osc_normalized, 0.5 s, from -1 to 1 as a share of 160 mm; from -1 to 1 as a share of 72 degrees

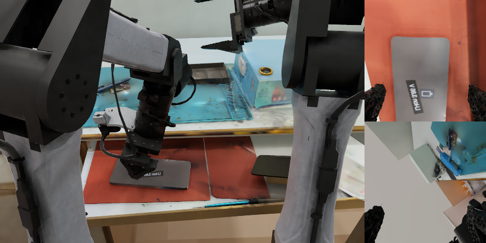R 464 -64 263, 29 90 -31, -58 -9 -81, 94. L 294 80 47, 4 29 -96, 99 -14 0, 94. Camera -149 -11 522, 76 0 -65, -2 -100 -2

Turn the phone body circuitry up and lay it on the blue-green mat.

[0.002, 0.001, 0.005, 0.003, -0.004, 0.001, -1.00, 0.004, -0.008, -0.017, -0.002, -0.002, 0.000, -1.00]
